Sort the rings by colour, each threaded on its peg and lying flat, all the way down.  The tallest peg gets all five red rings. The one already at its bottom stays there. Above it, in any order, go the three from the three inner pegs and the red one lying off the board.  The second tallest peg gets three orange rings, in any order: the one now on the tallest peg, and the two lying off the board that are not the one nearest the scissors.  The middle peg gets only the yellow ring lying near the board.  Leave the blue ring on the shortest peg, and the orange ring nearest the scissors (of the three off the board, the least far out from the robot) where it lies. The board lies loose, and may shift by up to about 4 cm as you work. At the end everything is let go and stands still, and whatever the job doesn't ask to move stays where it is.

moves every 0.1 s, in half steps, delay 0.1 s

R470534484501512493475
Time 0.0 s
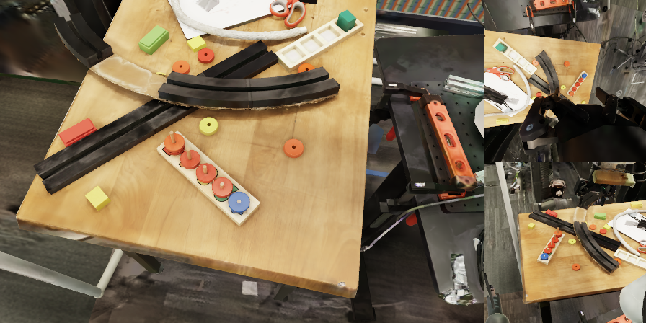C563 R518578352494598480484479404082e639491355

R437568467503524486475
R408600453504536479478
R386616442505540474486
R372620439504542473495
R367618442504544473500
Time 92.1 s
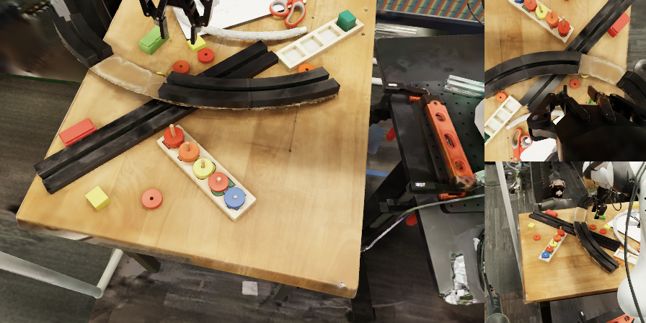C563 R467635387494597476402499522051e571517366

R490552491
R489524489
R488496487
R488482487
R490478487
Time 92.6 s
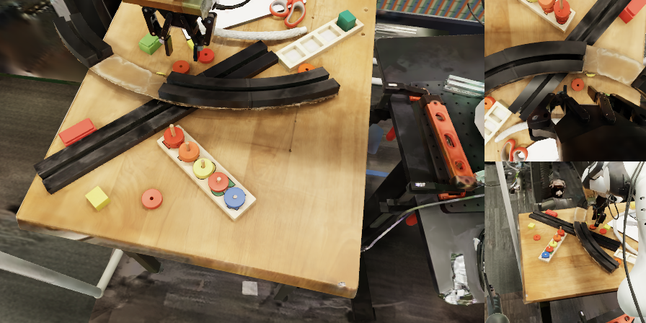C563 R466646388495597477403500524051e566522367

R494482485
R498484486
R504488490
R508490493
R510492498
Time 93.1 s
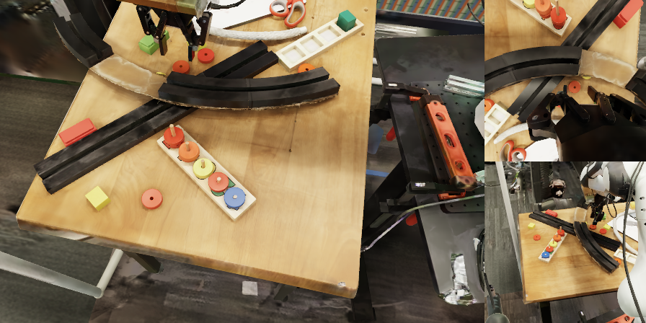C563 R464644386494597477403499524051e566522366

R509494501
R507496501
R506500504
R506502504
R504502505
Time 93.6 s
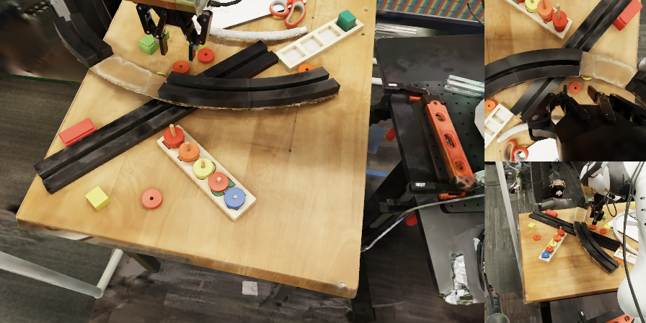C563 R465643386494597476403500524051e567522366

R504502505
R503502503
R503502503
hold
hold
hold
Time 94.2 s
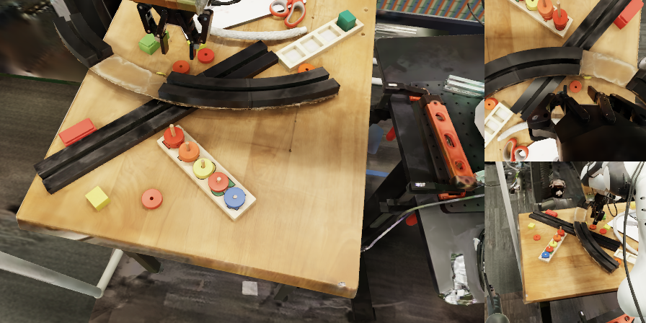C563 R465644386495597477403501524051e567522367

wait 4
R496524500
R493548499
R491558499
R485564500
R481554501
R477540503500500506500
R475526503500500506500
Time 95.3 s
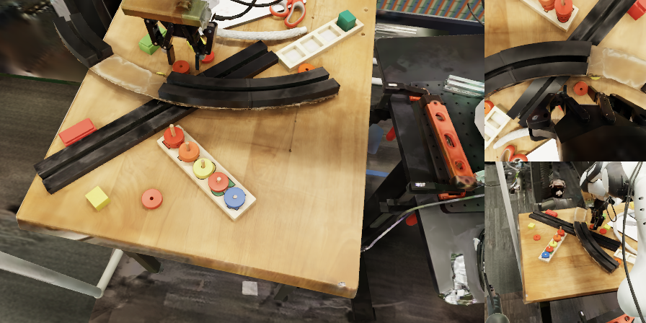C563 R467651386497597477403503524051e565524367

R475514503500500506500
R475512503499500507500
R475512503499500507500
R475512503499500507500
R479512502
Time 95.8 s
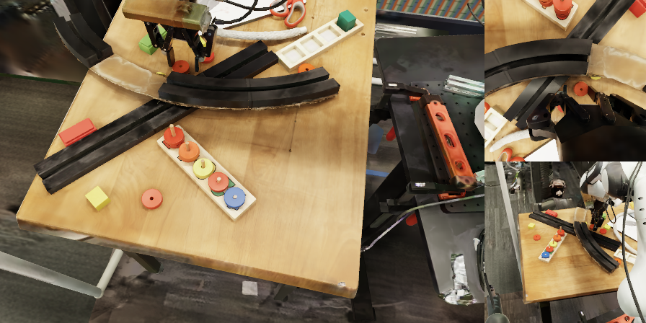C563 R467652386496597477403502524051e564525367

R483510500
R488508498
R491502499
R496498500
R500494500
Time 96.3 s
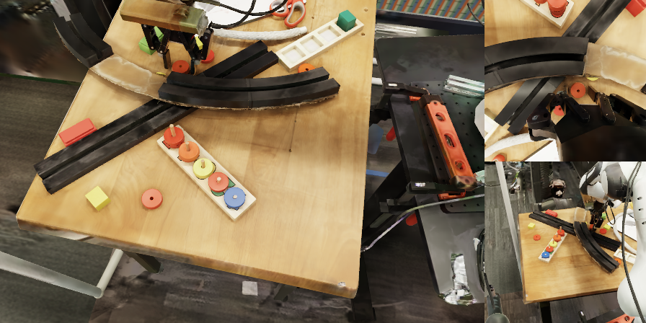C563 R464654386494597477403500524051e563527367

R502494499
R504496499
R506496498
R506498498
R506498498
R506498498
R506498498
R506498498
R506498498
R506498498
R506498498
R506498498
R506498498
R506498498
R504496499499500498460
R504496499500500500460
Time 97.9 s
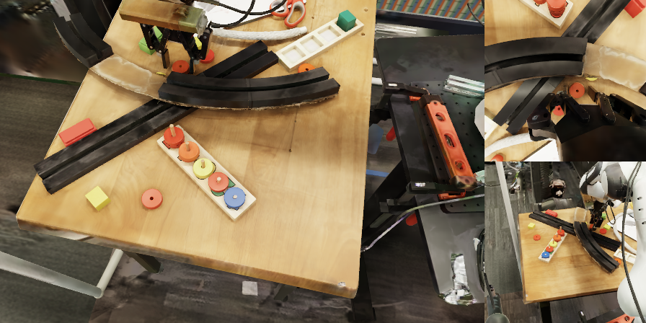C563 R464654386494597476403500524049e563527368

R502496499502500499460
R502498499502500499460
R500498500502500499463
R500500500502500499463
R501480502502500499463
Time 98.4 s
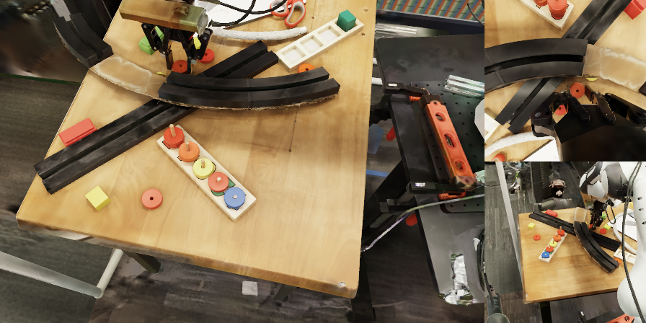C563 R464653386494597476403500524037e563526367

R501460502
R501428504
R504406505
R505392507
R507390508
R515414483510492494490
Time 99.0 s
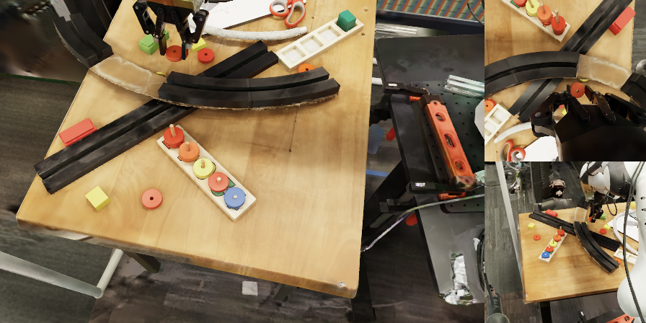C563 R463639385493596475403499523037e567521366

R519438456518480491490
R524472421528468489490
R524496400533458487490
R524508389537454485490
R524510389538452487490
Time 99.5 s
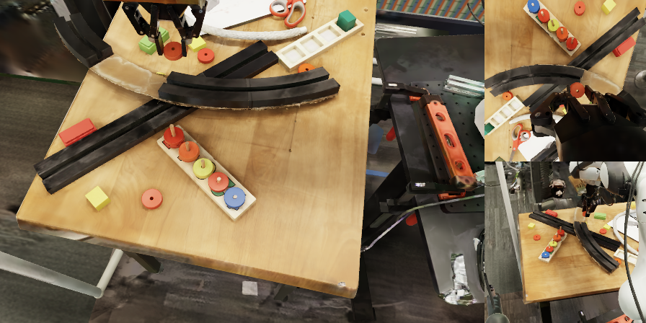C563 R466629372501599484400502504037e572515359

R523506396539452489490
R521502401537452490490
R520500404537452490490
R518500405537450490490
R514500402537450490490
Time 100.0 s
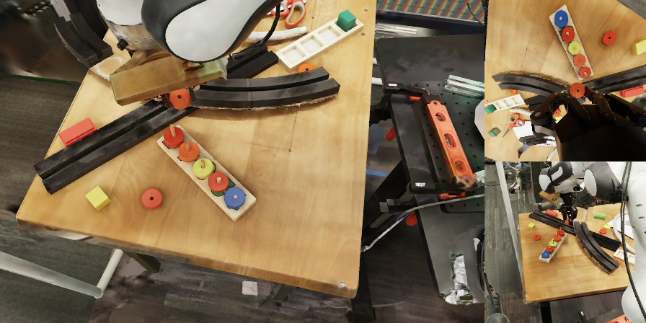C563 R471631347511599507405512471037e573514346

R509500399537450491490
R501510407537450491490
R494520414537450491490
R482542451530460494490
R474560484525468497490
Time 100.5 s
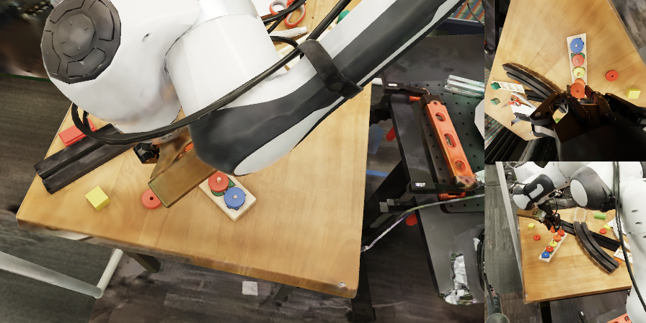C563 R478631327512595531421527445037e574515335

R471564518516482498490
R467558537511488500490
R463540530506492504490
R461524520504494505490
R463512509502494506490
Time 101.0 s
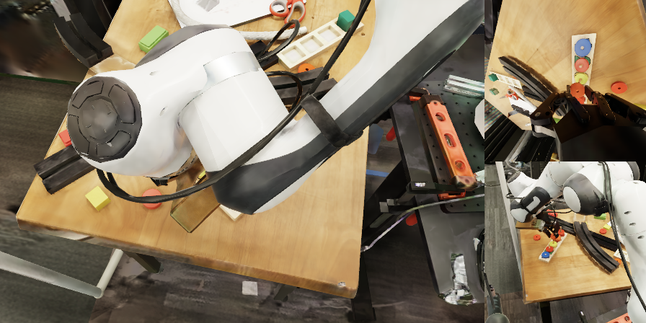C563 R479640329512591539427535441037e571519331

R464508502502494506490
R464508502502494506490
R464508502502494506490
R470510501501494504490
R477510503
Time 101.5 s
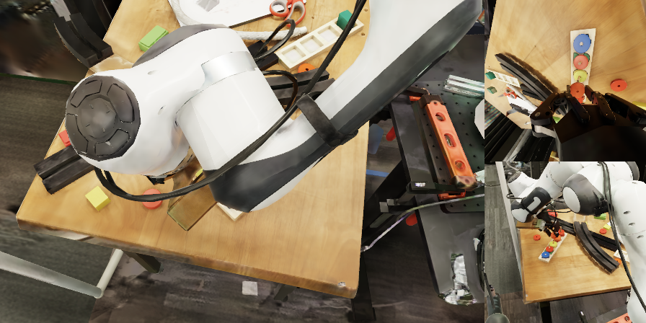C563 R477640329510591539427534440037e571520331

R486508502
R494504500
hold
hold
R503496501
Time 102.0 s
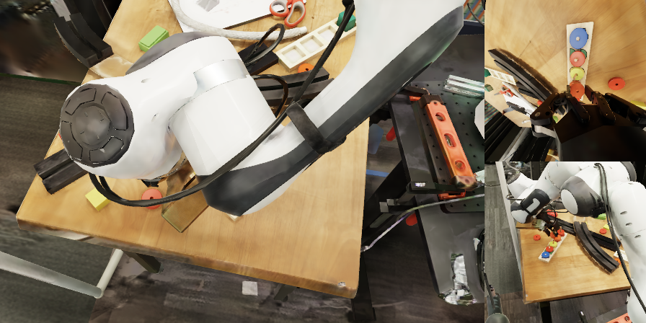C563 R474641329509591540428534439037e569522331

R504496500
R504496500
R504496500
R504496500
R504496500
R504496500
R504496500
R504496500
R504498500
R504498500
R504498500
R506500500
R507500501
R504502500
R504502500
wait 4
R500500504
R499500509
R498500516500504500490
R497500520
R496500521
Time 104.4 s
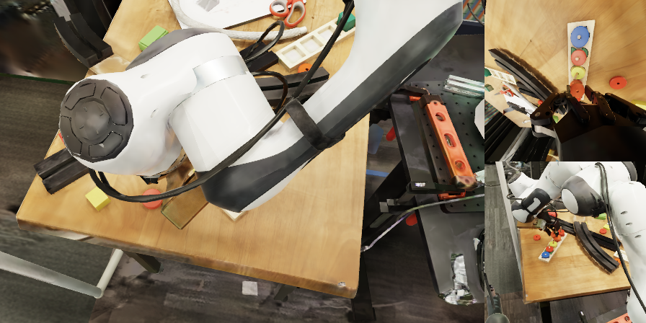C563 R474641331509591540428534440037e569522331

R497500520500504500490
R496500517
R497500514500504500490
R499504509
R500506504
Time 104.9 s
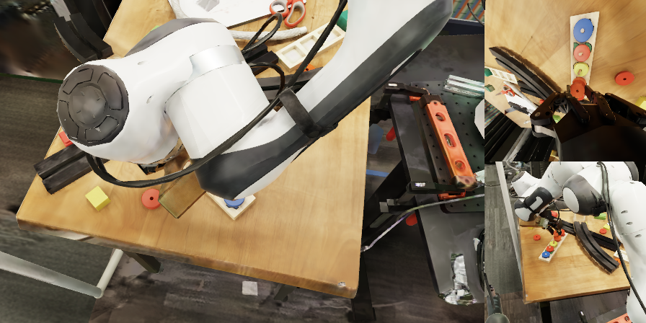C563 R474641334510591540427534441037e569522333

R499510498
R500512494
R499512492
R497510493
R497510493
R497510493
R497510493
R497510493
R497510493
R495510493
R496508495
R494506496
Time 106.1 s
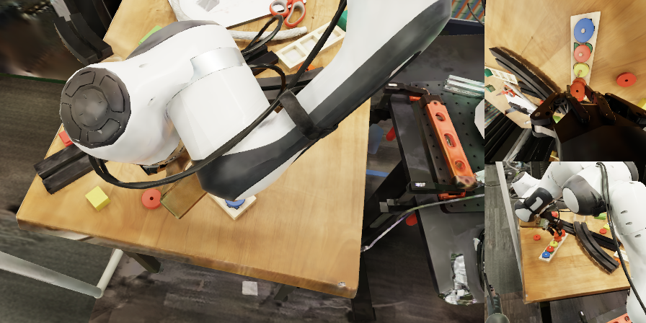C563 R474642334510591540427535441037e569522333

R494506496
R496504495489500500490
R498502494480500499490
R498502494467498498490
R500500494455496496490
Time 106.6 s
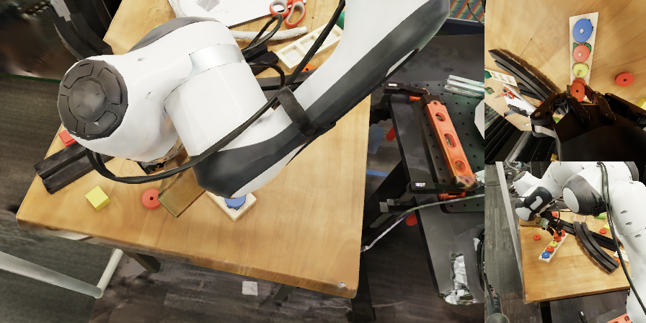C563 R474642334511592536426532441037e569521334

R505502496448496495490
R509502496444496495490
R514504497444494495490
R515504494445494496490
R517506489454492497490
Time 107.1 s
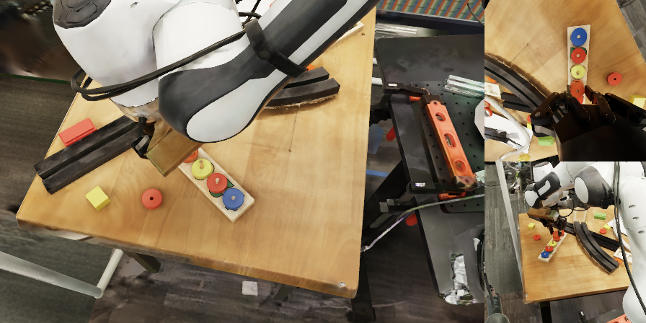C563 R473643333515599506426515434037e568520343

R517508484462492498490
R516506481469492497490
R511502480477492501490
R507504484486492502490
R504508490492494501490
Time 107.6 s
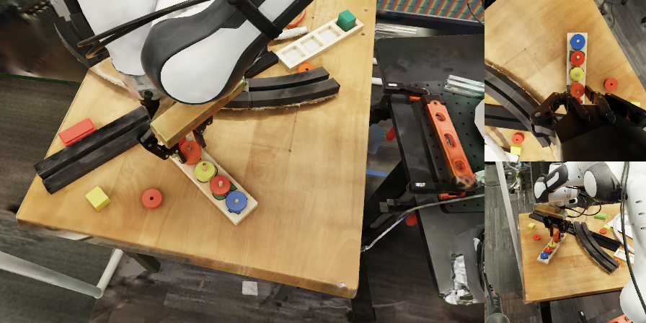C563 R475645332517597486427503431037e567520350

R505508491494494502490
R505506491494496502490
R504506494496496501490
R504506494496496501490
R504506494496496501490
R504506494496496501490
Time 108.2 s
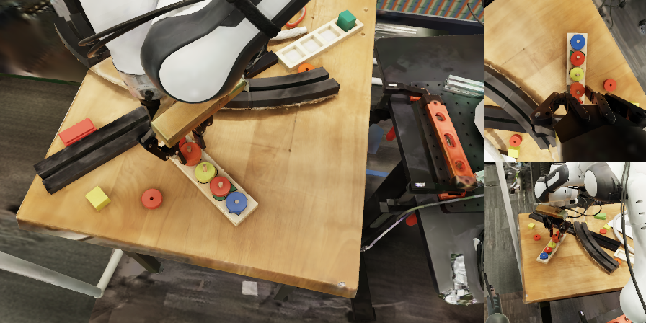C563 R475645331517597484428502431037e567520350

R505506496
R506506498
R506506498
R506506498
R506506498
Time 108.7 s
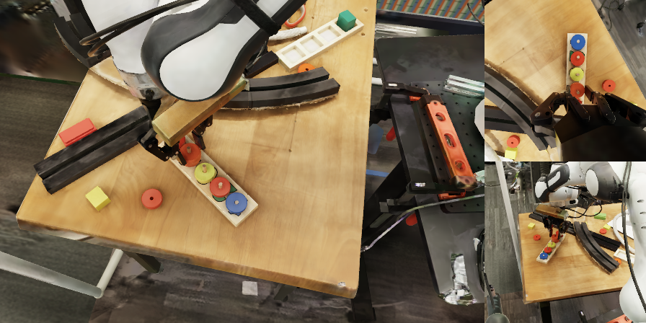C563 R475645331517597483429500430037e567520351

R506506498
R504502499500498500514
R504496499500498500514
R504464499500502500514
R502428499500504500509
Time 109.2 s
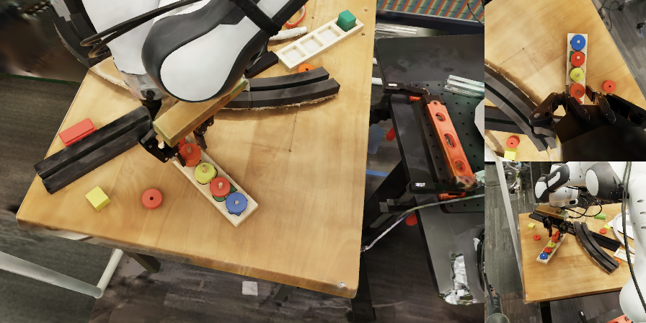C563 R475646331517597483429500430045e567520351

R498396512500508500500
R502370521500512500500
R510386569501516497500
R516410614503518497500
R521444655502520495500
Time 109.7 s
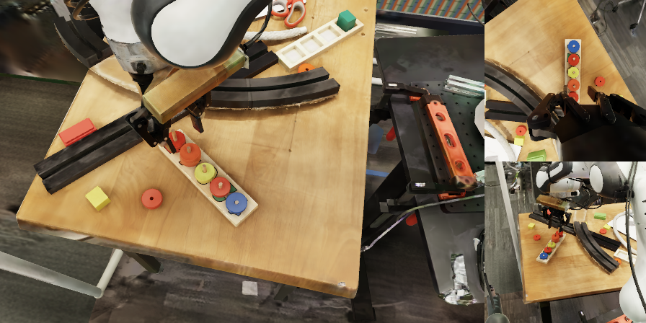C563 R473633334514597481427498432051e571515353

R526468677502518495500
R527478681500516496500
R528478676500514496500
R527474670499514496500
R523474665499514496500
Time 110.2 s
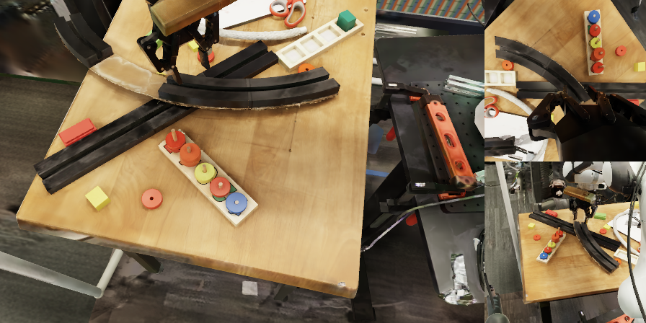C563 R475631367512597481419499442051e574513362

R517482650499512496500
R511492636499512496500
R502520590499508496500
R497546551
R491566521
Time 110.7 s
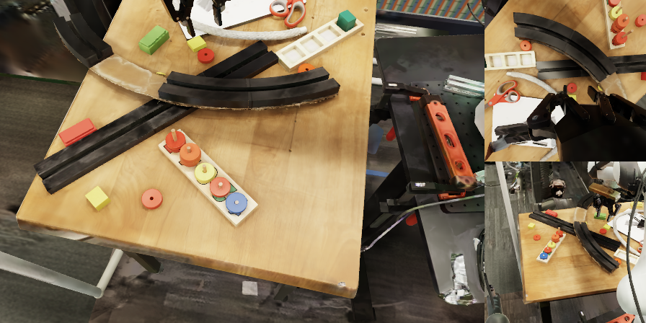C563 R480633393511597479414499449051e574515369

R486574508
R481550507
R481520507
R480494510
R480480510
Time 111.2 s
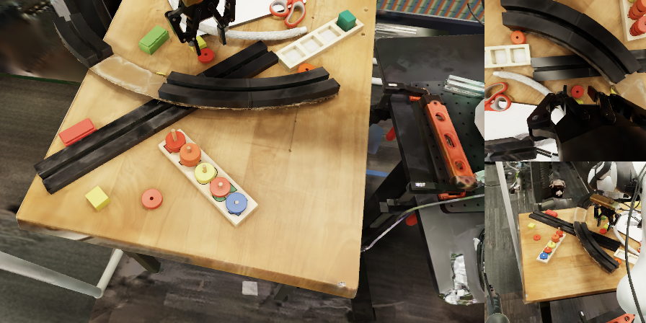C563 R481646393513597478414500449051e569521371

R482476509
R486478508
R491482506
R498488505
R505492502
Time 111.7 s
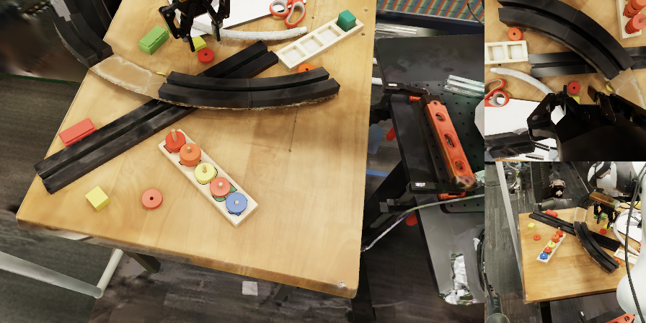C563 R478644394511597479414499449051e569521371

R506496500
R506498500
R504500499
hold
hold
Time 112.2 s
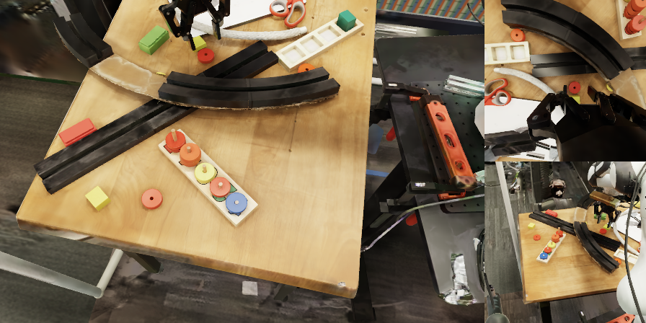C563 R478644394512597479414500449051e568521371

hold
R498524501
R498548501
R496560501
R493564505
R490552506
R485538506
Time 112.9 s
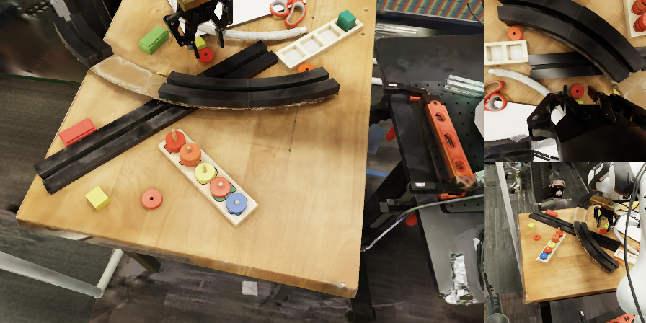C563 R480650394514597478414501448051e567523371

R485522506
R483512507
R485508506
R485508506
R487510505
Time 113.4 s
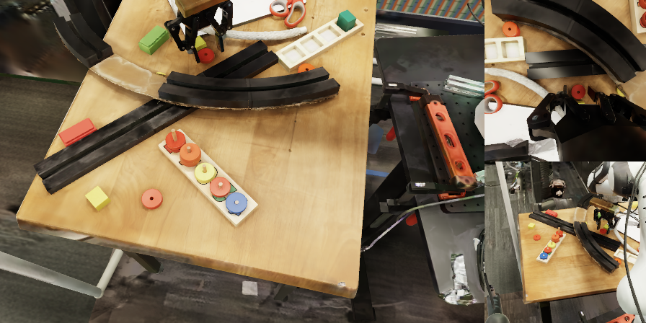C563 R479652394514597478414501448051e565525372

R489510504
R491510504
R494508500
R496504500
hold
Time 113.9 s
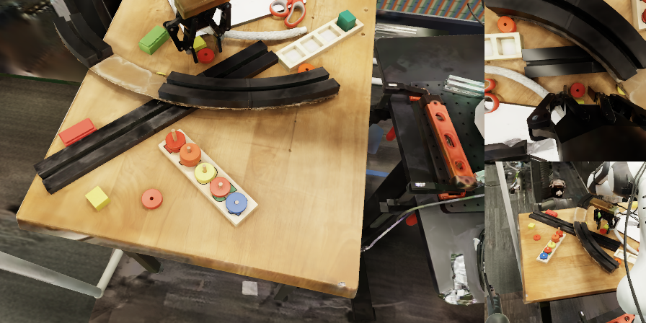C563 R478654395513597479414500449051e565526372

hold
hold
hold
hold
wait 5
R502500499500500500460
